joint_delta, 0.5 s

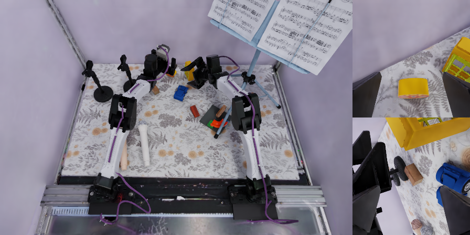R joints 16 145 120 -12 -25 70, 598 -29 105, 60 61 -52, -32 -42 -85, 87. L joints -16 153 125 17 13 4, 691 70 116, 86 -48 -18, -49 -87 -3, 88. Camera -172 11 989, 50 1 -87, 1 -100 -1

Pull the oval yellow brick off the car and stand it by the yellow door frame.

R500500500500500500501 L500503504497501502500
